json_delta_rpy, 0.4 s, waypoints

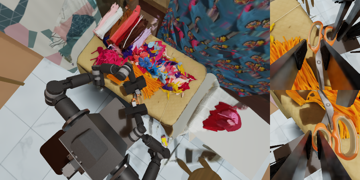R 304 44 96, 25 55 -80, 87 -49 -6, 10. L 377 61 134, -16 -48 -86, -95 32 0, 26. Camera 279 -21 1152, 10 12 -99, 73 -69 -1

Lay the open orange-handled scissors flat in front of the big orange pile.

{"right": {"position": {"x": -2.4, "y": 7.9, "z": -6.2}, "rotation": {"roll": 0.1, "pitch": -0.2, "yaw": 2.4}, "grip": 0.00}, "left": {"position": {"x": -0.1, "y": -2.5, "z": -8.5}, "rotation": {"roll": -0.1, "pitch": -0.1, "yaw": -1.6}}}
